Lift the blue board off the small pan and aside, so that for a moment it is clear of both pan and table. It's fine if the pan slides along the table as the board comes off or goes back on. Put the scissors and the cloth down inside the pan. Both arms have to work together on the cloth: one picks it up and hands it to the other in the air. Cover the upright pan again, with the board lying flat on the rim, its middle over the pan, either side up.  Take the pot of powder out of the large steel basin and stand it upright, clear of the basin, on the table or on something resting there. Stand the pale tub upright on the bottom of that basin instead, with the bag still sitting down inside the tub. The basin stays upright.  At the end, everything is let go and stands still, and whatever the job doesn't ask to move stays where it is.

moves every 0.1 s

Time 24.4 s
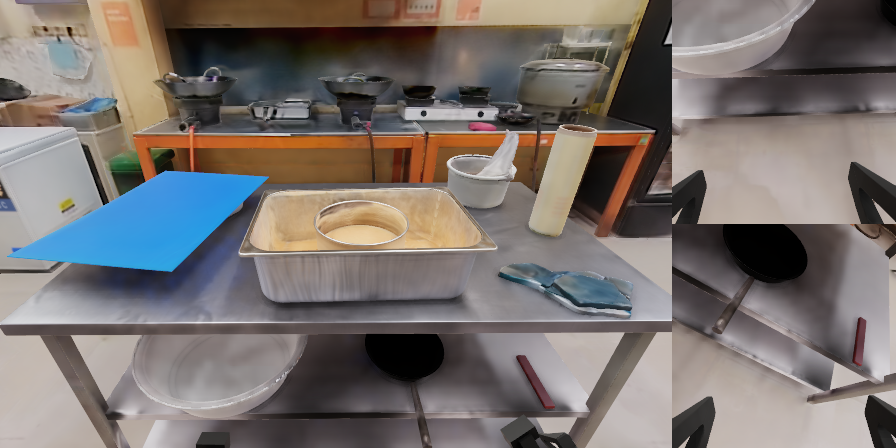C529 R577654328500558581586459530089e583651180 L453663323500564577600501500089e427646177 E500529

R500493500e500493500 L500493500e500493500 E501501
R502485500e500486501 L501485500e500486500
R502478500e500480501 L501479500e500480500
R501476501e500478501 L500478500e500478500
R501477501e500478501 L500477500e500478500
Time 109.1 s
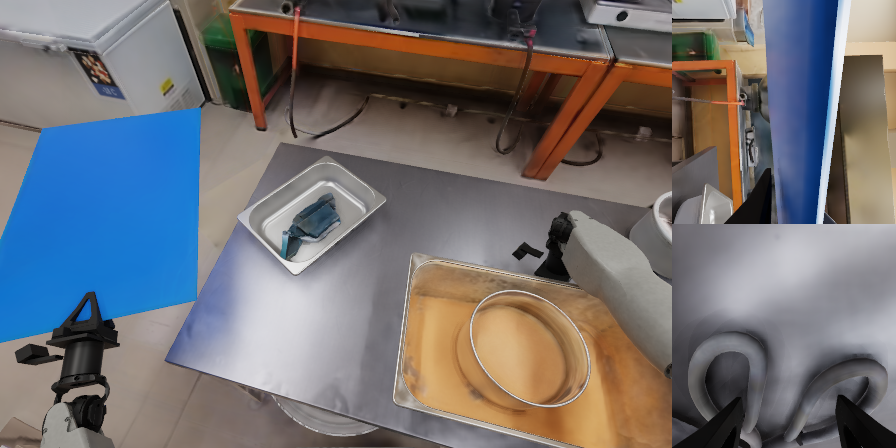C555 R642706336518595475574504567049e632623246 L381652312479490597502401490008e452644169 E500555

R498503500500499501460e493507498
R497504499500500500460
R497504498500500500461
R497503499500500501461
R497503498500500501461
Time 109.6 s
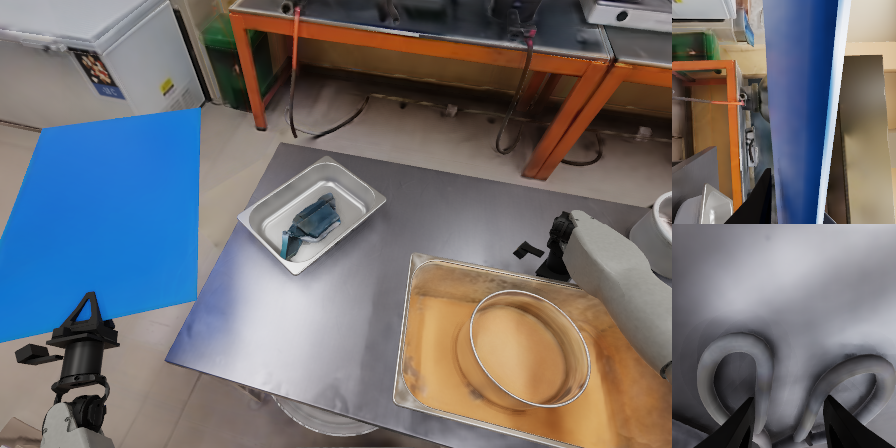C555 R642706336518595476574503567040e630624246 L381652312479490597502401490008e452644169 E500555

R497503498
R497503499
R498502499
R498502499
R498502499
R498502499
R498502499
R499502499
R499502499
R499502499
R499502499
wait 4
R502494505499494500490
R504488510499489500490
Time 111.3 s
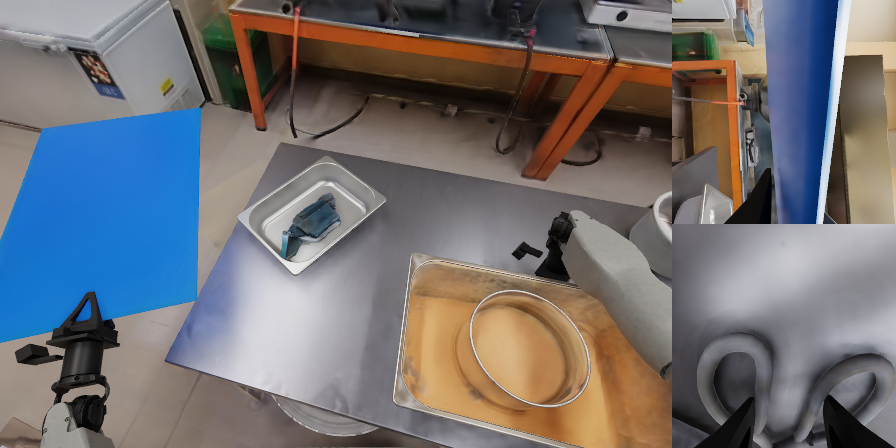C555 R641706336518595476571505571040e631624246 L381652312479490597502401490008e452644169 E500555

R507475519500482499490
R512464527502478499490
R509452534507478494490
R509443539513481490490
R499441538516481487490
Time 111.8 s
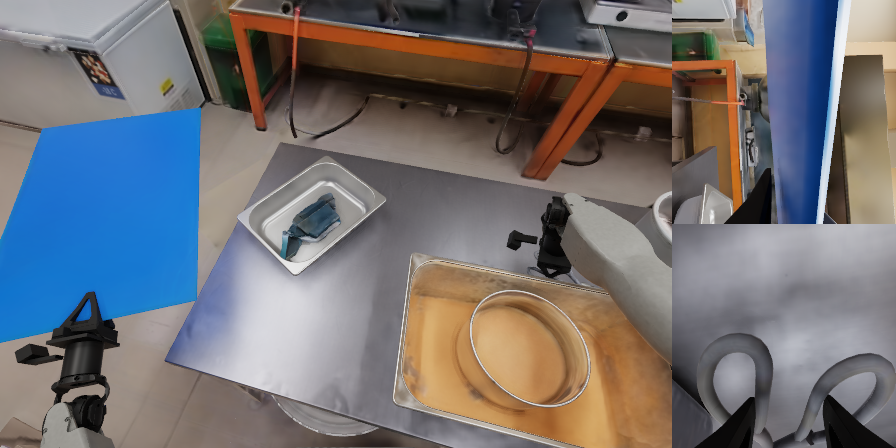C555 R638691347530595491541496591040e636619247 L381652312479490597502401490008e453644169 E500555

R490444535516482487490
R478450532514483487490
R472455531513483488490
R460461532509485490490
R453466531505487491490
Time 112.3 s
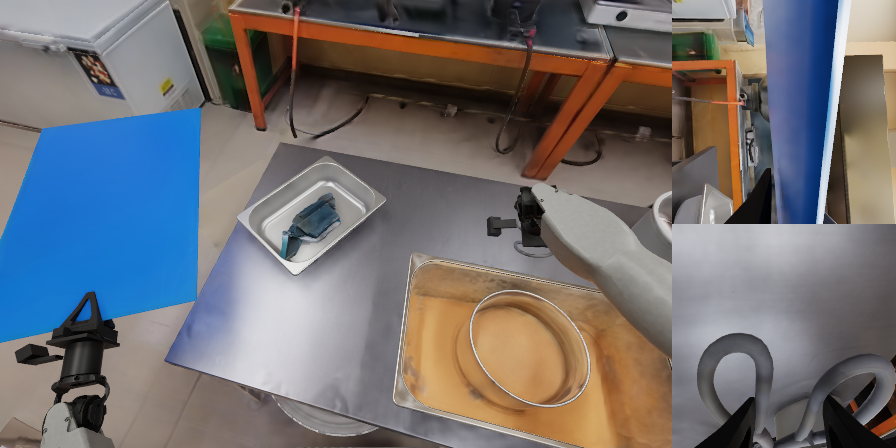C555 R625675358545588517512475596040e639616248 L381652312479490597502401490008e453644169 E500555

R443471533504487492490
R438473533505487493490
R436474531505488493490
R437474530504488493490
R438474531504487493490
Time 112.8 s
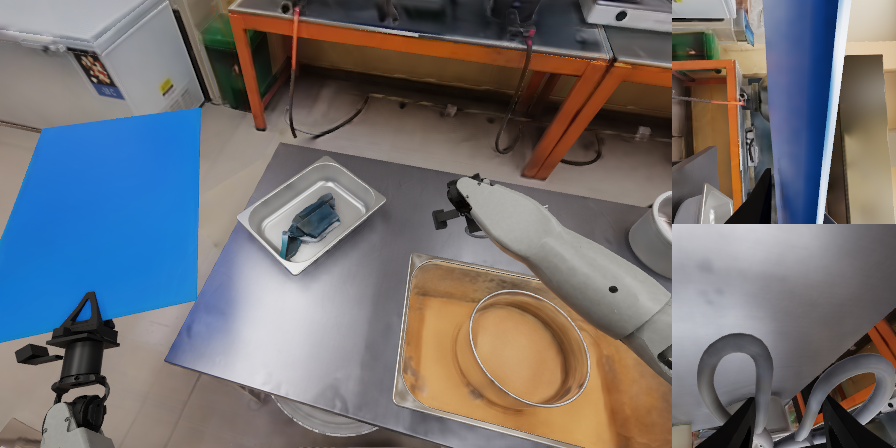C555 R590668369550581531484473595040e623618263 L381652312479490597502401490008e453644169 E500555

R439474532504488492490
R440478529504488492490
R437481526504488493490
R435485521503491502490
R434489518501493511490
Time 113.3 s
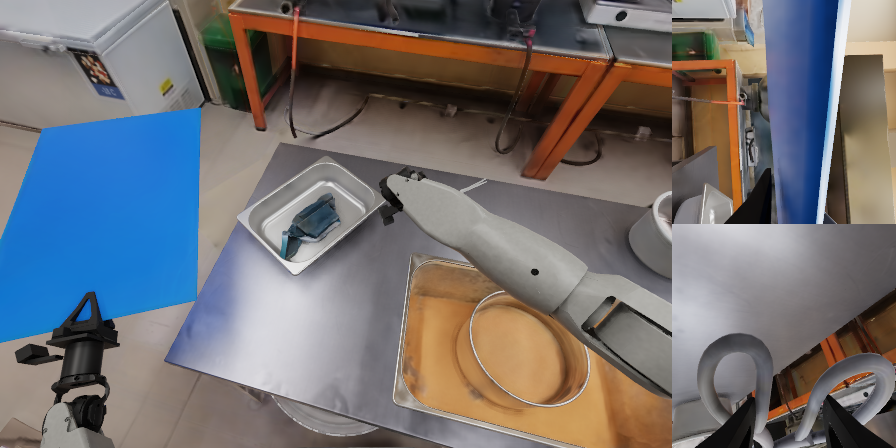C555 R560665377549577541465474590040e606619274 L381652312479490597502401490008e452644169 E500555

R435493515500494514490
R437496513501495513490
R436499510500495513490
R433501508499494514490
R433500508500494514490
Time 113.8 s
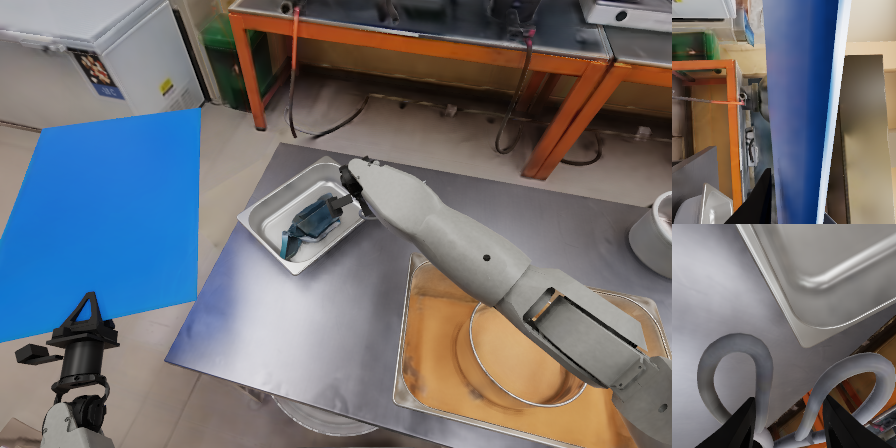C555 R522666381519588543463466587040e584622278 L381652312479490597502401490008e452644169 E500555

R434502508499494514490
R434503507499494514490
R435502508499495514490
R437504508499495513490
R440506508499494513490
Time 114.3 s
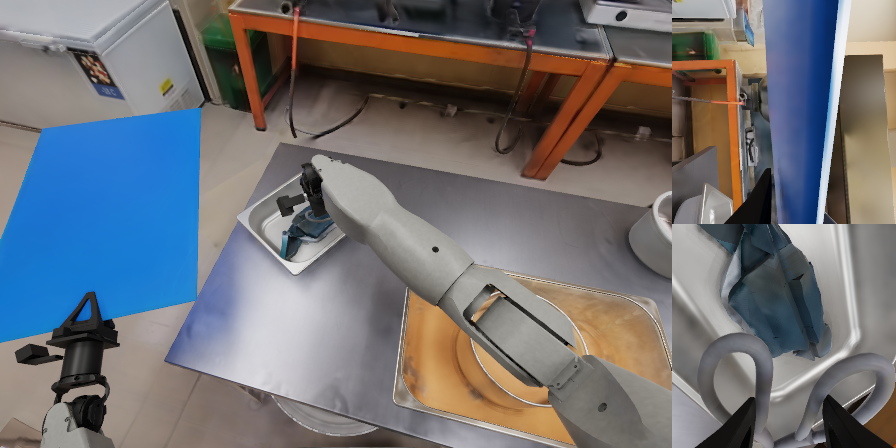C555 R487671382491592539463460584040e563623278 L381652312479490597502401490008e452644169 E500555

R456515507500496509490
R471523507500498505490
R489535506
R500541505
R508538506
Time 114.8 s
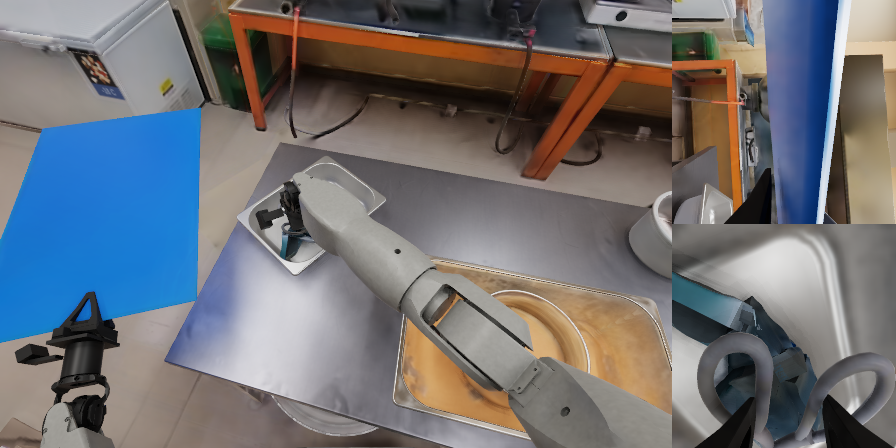C555 R473687381482591538463458583040e549622276 L381652312479490597502401490008e452644169 E500555

R509534506
R507525507e496495505
R504519506e496494507
R505506508
R508502508
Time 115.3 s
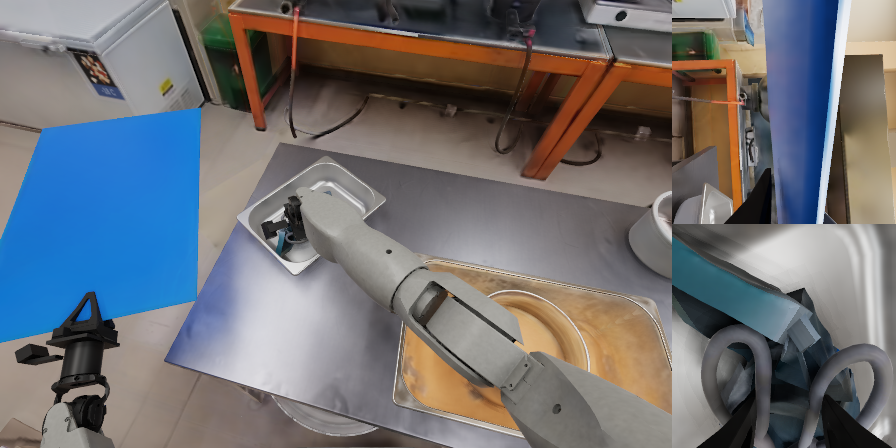C555 R474697382482591538464458583039e546620277 L381652312479490597502401490008e452644169 E500555

R508501506
R509501506
R510501506
R510501506
R507500505
R505500504
R504500503
R503501502
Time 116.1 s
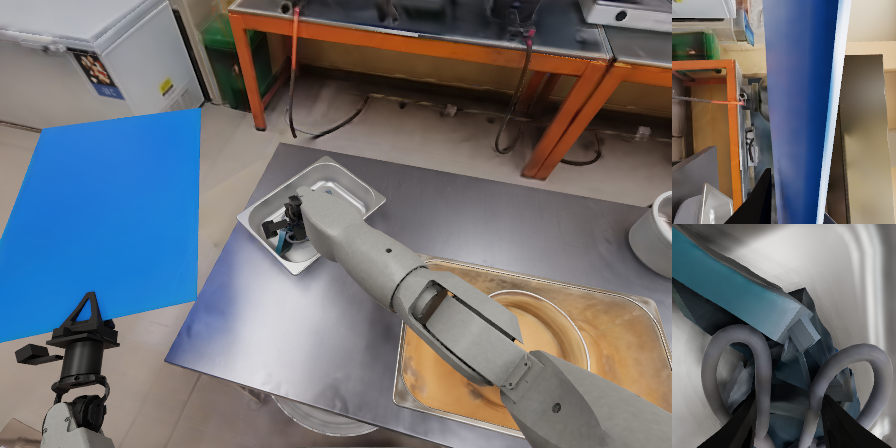C555 R474697383482591538464458583038e546620277 L381652312479490597502401490008e452644169 E500555

R502501502
R502500501
hold
hold
hold
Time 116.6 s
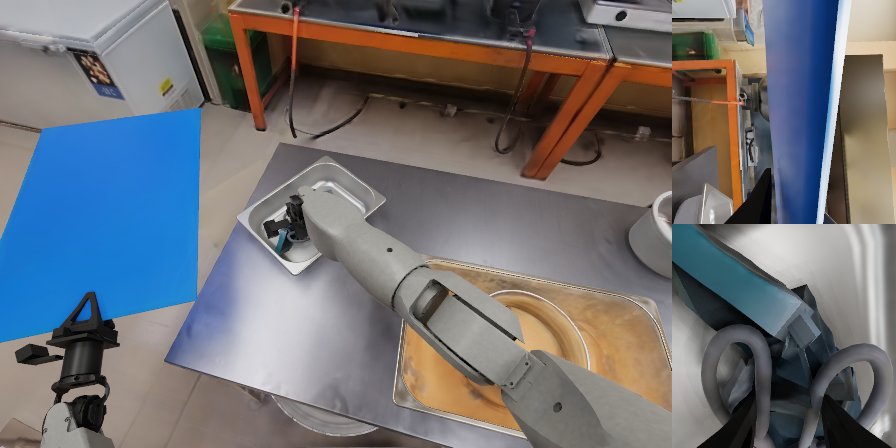C555 R475697383483591539464458583038e546620277 L381652312479490597502401490008e452644169 E500555

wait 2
R499501499500500501517
R500501500500500501517
R500502500500500500515
hold
R498498501
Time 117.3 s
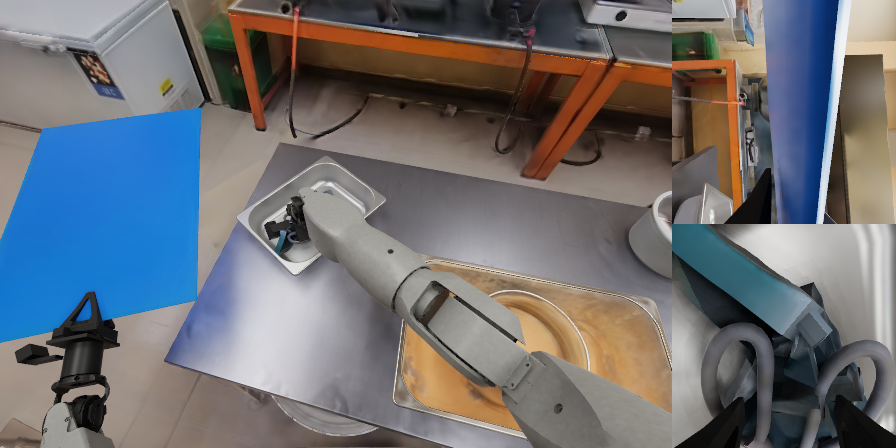C555 R476698383483591538464458583053e548621277 L381652312479490597502401490008e452644169 E500555

R498499501
R498500500
R500490496
R503482492
R510467488
R518463483
R528458480
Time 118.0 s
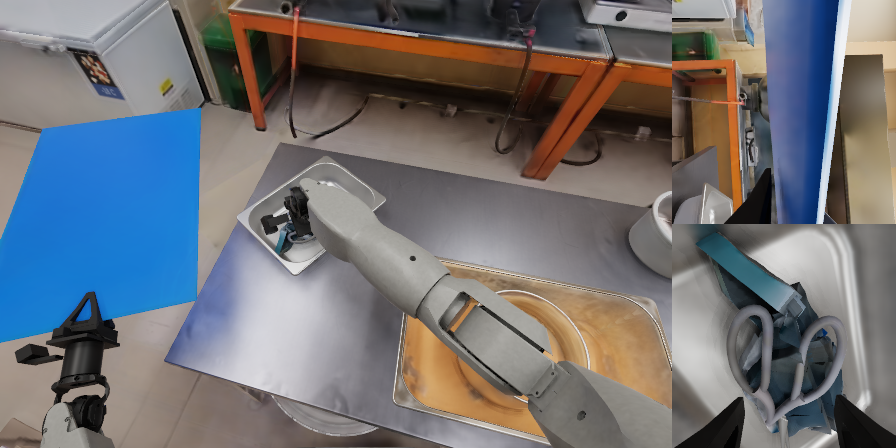C555 R478682377481591538463458583053e559625275 L381652312479490597502401490008e452644169 E500555

R534455480
R537452479e556505497
R538451479e553501498
R537451478
R536450479
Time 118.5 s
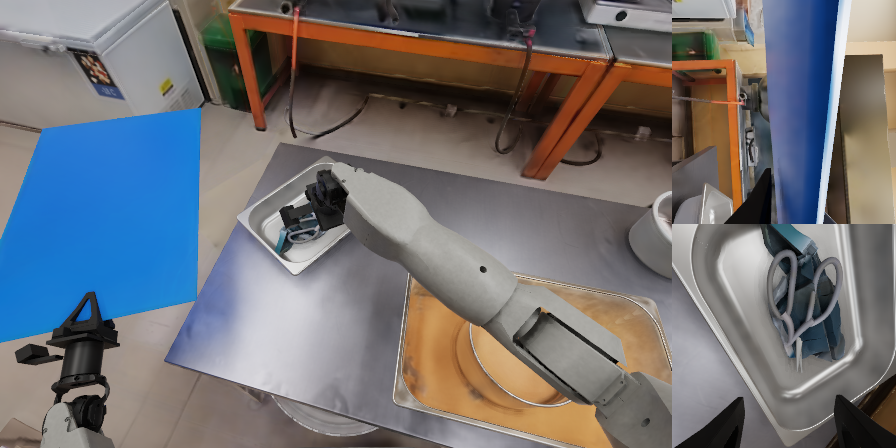C555 R494658365482591538463459583053e582627273 L381652312479490597502401490008e452644169 E500555

R529459484
R523470489
R512487495
R504497498
hold
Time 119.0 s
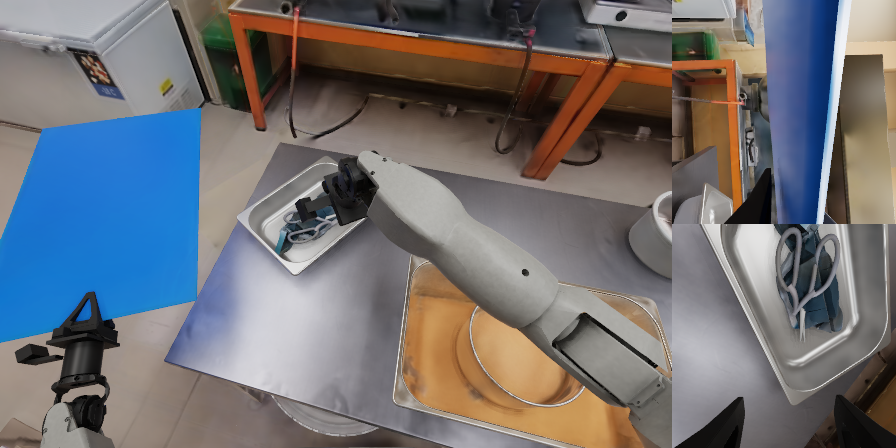C555 R503648361483591538463458583053e592625272 L381652312479490597502401490008e453644169 E500555

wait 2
B498496500
B497491500
B496487500
B495484500
B495482500
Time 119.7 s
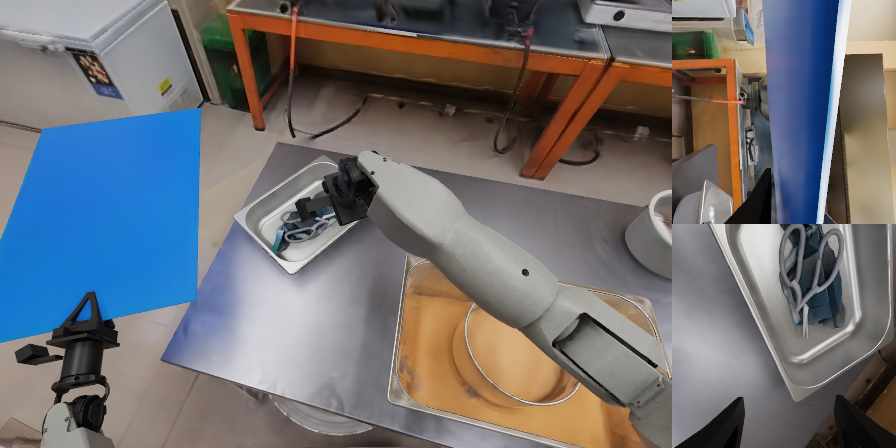C555 R500650364483591538463458583053e590628275 L379654315479490597502401490008e450646171 E500555

B495482500
B496482500
B496482500
B496482500
B496482500
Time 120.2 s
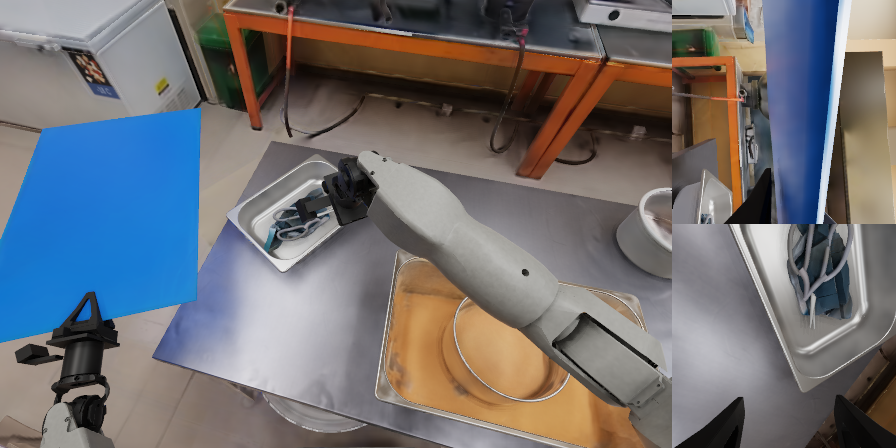C555 R502647366483591538463458583053e592625278 L381651317479490597502401490008e452643174 E500555

B496482500
B497482500
B497482500
B497482500
B497481500
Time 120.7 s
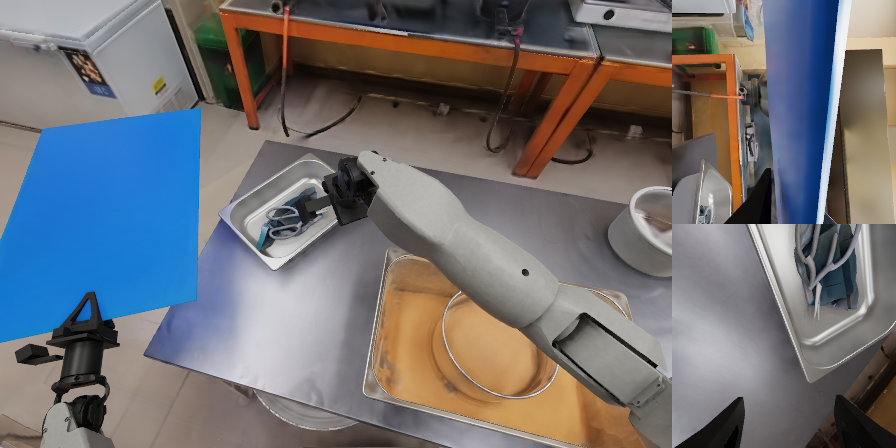C555 R501651365483591538463458583053e591628277 L380655315478490597502401490008e451647172 E500555

B497481500
B497481500
B497482500
B496482500
B496482500
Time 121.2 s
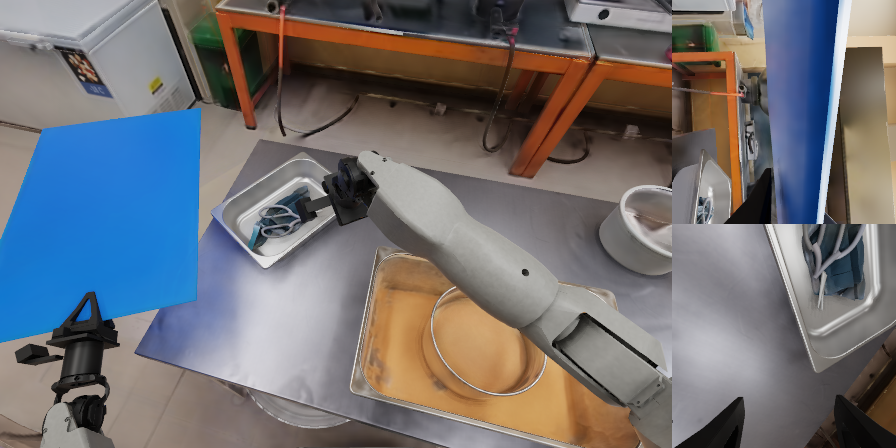C555 R499647366483591538464458583053e587624277 L377651317479490597502401490008e447643174 E500555

B496482500
B497482500
B497482500
B497482500
B497481500
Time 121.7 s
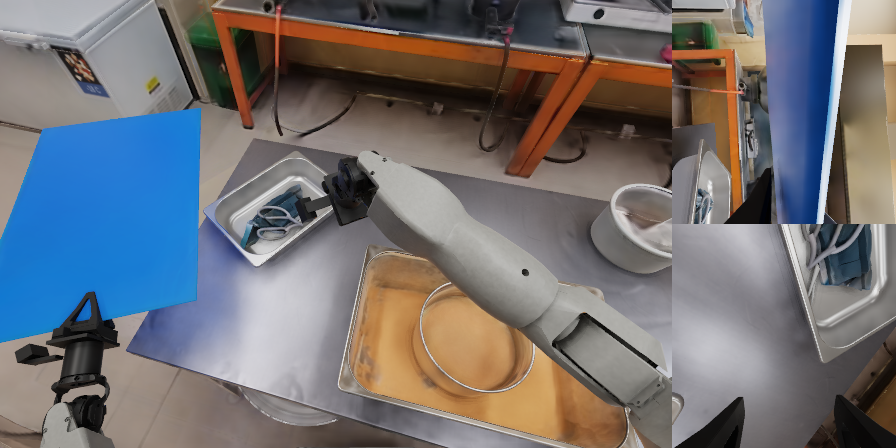C555 R502646362482591538461458582053e593624275 L382650310477490597503401490008e456642168 E500555

B497481500
B497481500
B497482500
B497482500
B498487500
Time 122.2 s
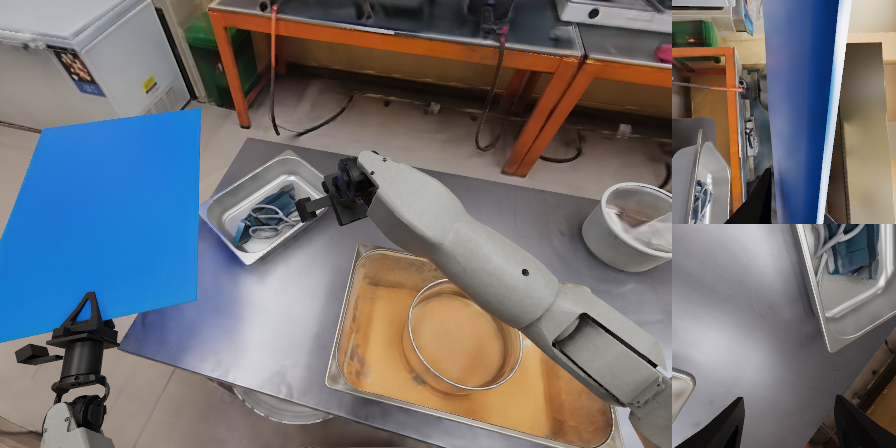C555 R500649364483591538464458583053e589627275 L379653316479490597502401490008e449645172 E500555

B499491500
hold
hold
hold
hold
R509498491498496498500 L508504505500503500492
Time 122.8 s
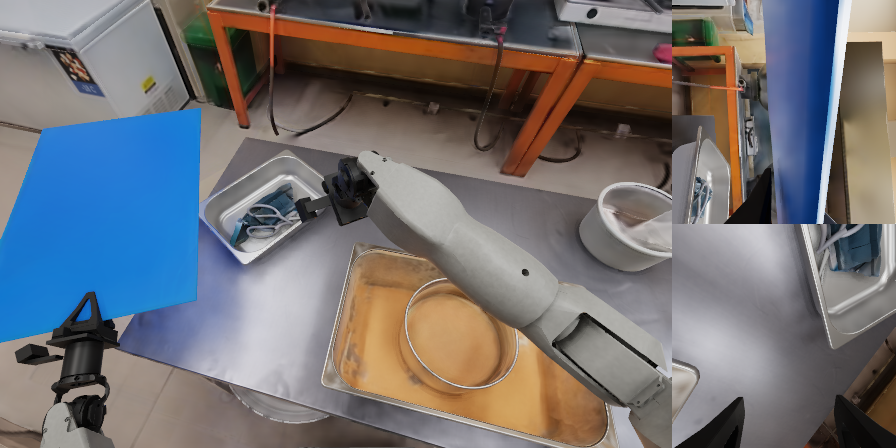C555 R502650363483591537462459583053e593627276 L381654314478490597502401490008e452646171 E500555

R518496481495492496500 L515506511500506500492
R531493469492487493500 L527511519500511500492
R544493465491485491500 L535512524500514501492
R548495463491484490500e553477500 L537512526500515501492
R547498462491484490500e554473501 L535510526501514500492
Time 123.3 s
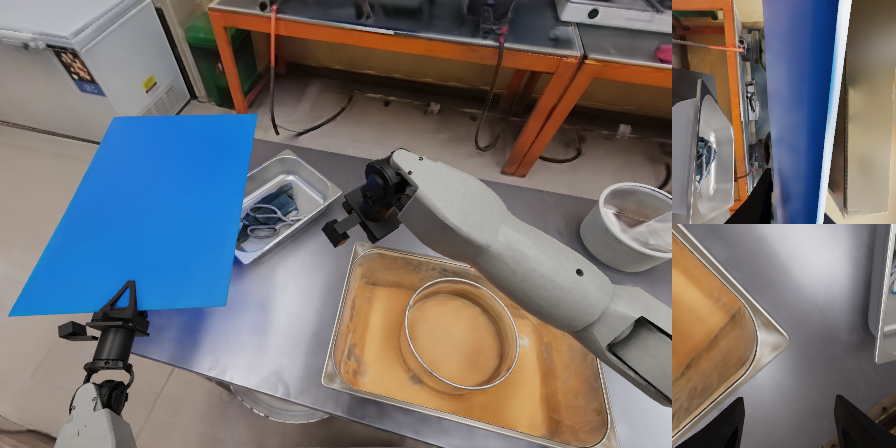C555 R516647345487597518439478576053e609622274 L397660324499491600501400491008e448647175 E500555

R548502461492485491500 L531510524501513499492
R548504462493487492500 L528509524501512499492
R546512462493488493500e549477486 L528510524501512500492
R544519458492488493500e549473486 L530510525501513500492
R542525463493489493500e543476484 L532511525501513499492
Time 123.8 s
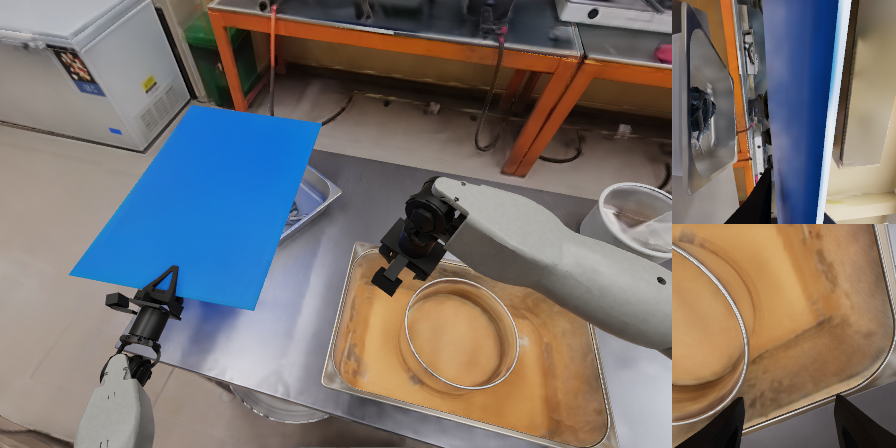C555 R536653324496600502420496560053e630612270 L414666335523491597499400491008e441648184 E500555

R539525474496492494500 L532511525501513498492
R522528488498496497500 L526517523501510498492
R508531495 L520524521501507498492
R499521496e503494503 L512533517500504499492
R499509498e505488508 L508539514499502499492
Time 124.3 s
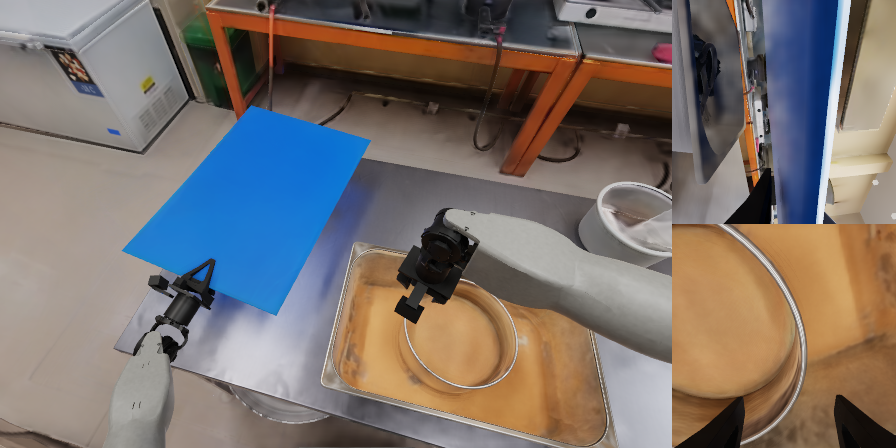C555 R544666317500600497416502555053e637609265 L428678345539491592498400491008e437649195 E500555

R501497504 L504537509496500499492
R503492511503501500500 L501532507494499500492
R503498504 L498523504494498501492e494500504
R501502500e505490506 L497520503493498501493e493499502
R501503498e504490506 L496517501493499501493
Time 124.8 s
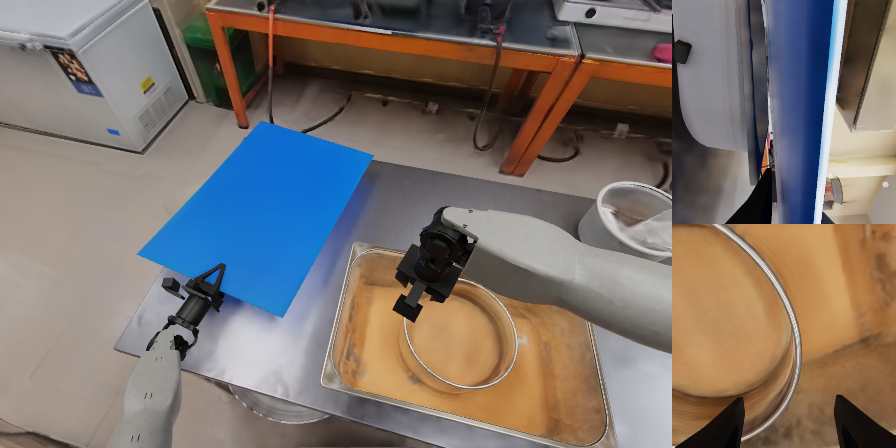C555 R543665319500600498416501555053e638605268 L430687347540496592499400496007e435649200 E500555

R502498502 L496515499495499501493
R501495506 L498516498495498501493
R500502499 L498517498495498501493
R499504496 L498517498495498501493
R500502498 L498516497495499501493
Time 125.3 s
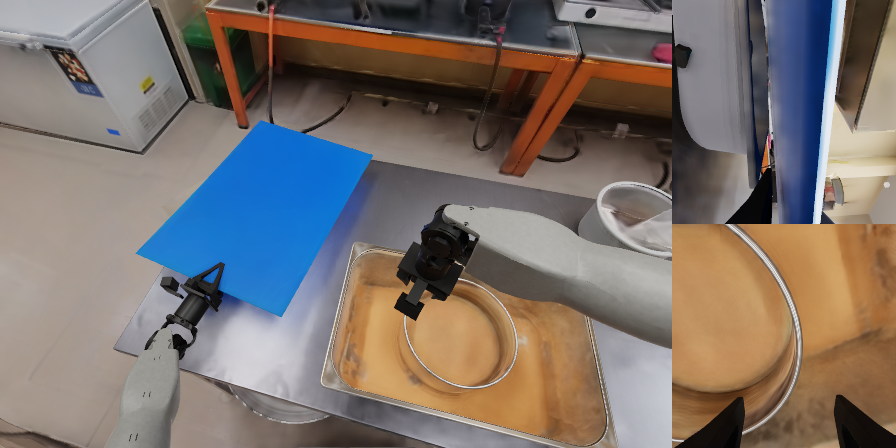C555 R544663320501600499416501555053e639604269 L429687347540497592500400497007e435649200 E500555

L499515497496499501493
L499514497496499501493
L500512498497500501494
L500509498
L501506498
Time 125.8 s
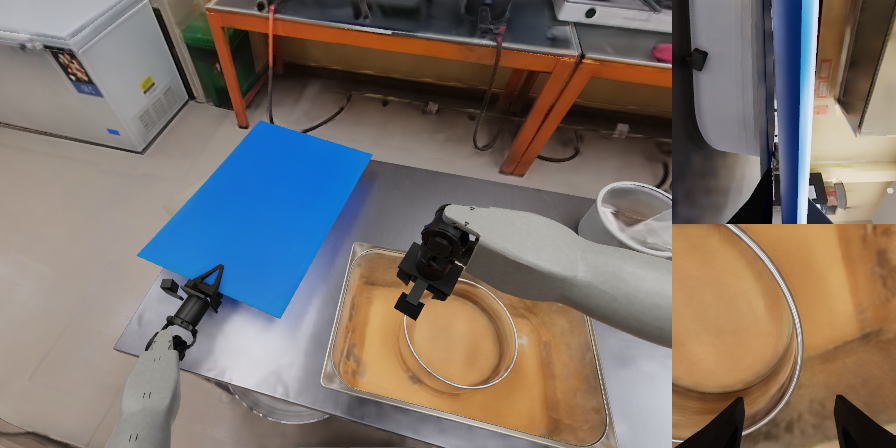C555 R544663320500600499417501555053e639604269 L428689347538499592500400499007e435649200 E500555

L502505498
L502504499
L502504499
L502503499
L501503499
L501503499
L501502499
L501502499
L501502499
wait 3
R498510500 L500501500500500500534
R497519500 L500501500500500500534
R496532500 L500503500499500500526
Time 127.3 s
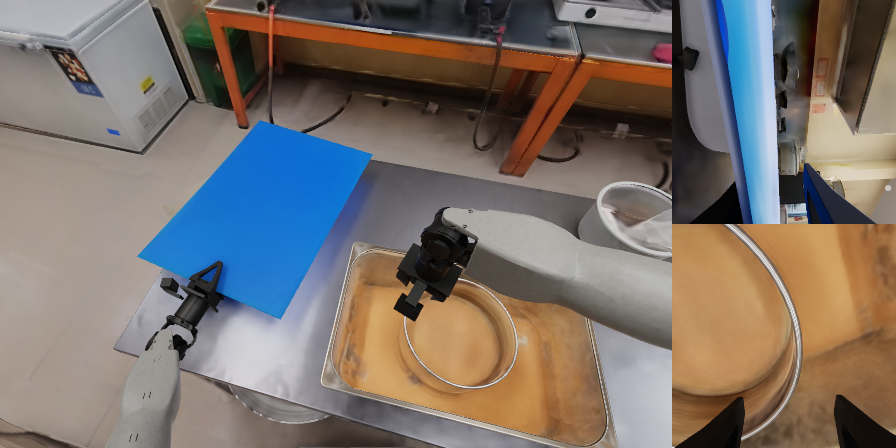C555 R544667321500600500417500556053e639604269 L429688347539497592500400497035e435649200 E500555

R495541499 L499506499498499500507
R493541497e490512499 L499505499
R494537497e491511500 L499504499
R497530500 L496503490
R498526503 L492502481e490496482
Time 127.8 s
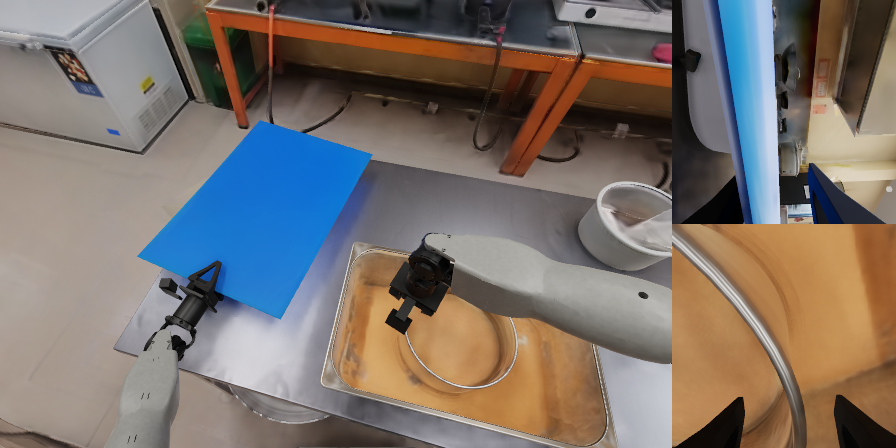C555 R543683320501600499417501556053e635609268 L428688347539498592500400498038e435649200 E500555

R499516500500500500460 L486503466498500500500e486493469
R499508497500500500460 L481505455497501502500
R498503498500500500462 L477498454497500502500
R498501500500500500482 L480492456496500502500
L482471464493500503500
